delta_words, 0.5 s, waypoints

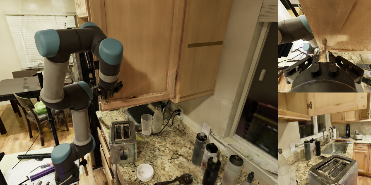R -152 318 655, -23 82 52, 92 0 40, 30. Camera 919, 0 42 91, 100 0 0

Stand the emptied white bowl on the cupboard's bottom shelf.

R right 14 up 13 near 34 tipaway 0 open 1
